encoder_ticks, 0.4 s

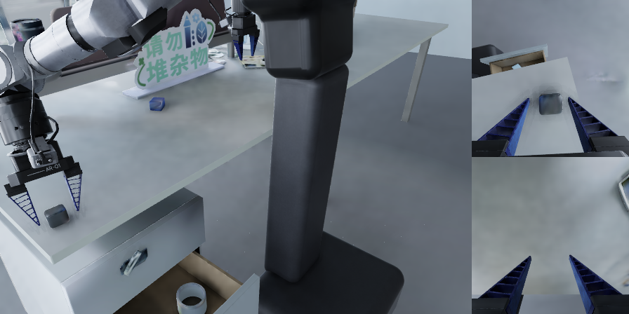R joints -57 -62 55 -95 -76 84 -49, 366 -270 371, 0 -1 -100, 5 -100 1, 71. L joints -21 63 -23 -42 62 85 -53, 140 618 277, -49 11 -87, 22 98 0, 73. Camera -506 823 754, 55 -66 -51, -76 -65 0
1398,1340,2673,972,1184,3001,1491,71,1807,2766,1782,1565,2753,3016,1448,73

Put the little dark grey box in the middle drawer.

1398,1340,2673,972,1184,3001,1491,72,1810,2767,1784,1560,2754,3014,1446,33
